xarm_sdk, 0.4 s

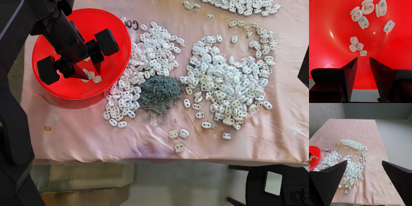R 352 -223 286, 78 1 -63, 2 -100 0, 86. L 409 220 47, -16 -11 -98, 45 -89 2, 29. Camera 185 18 555, 27 7 -96, 2 -100 -7
right.set_servo_cartesian([351.6, -223.4, 285.8, 179.8, -50.9, 1.2])
right.set_gripper_position(850)
left.set_servo_cartesian([409.4, 219.8, 46.6, 178.6, 11.3, 26.6])
left.set_gripper_position(286)

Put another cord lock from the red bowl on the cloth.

right.set_servo_cartesian([351.6, -223.2, 285.6, 179.8, -50.9, 1.2])
left.set_servo_cartesian([409.2, 219.0, 29.0, 178.6, 11.3, 28.3])
left.set_gripper_position(292)
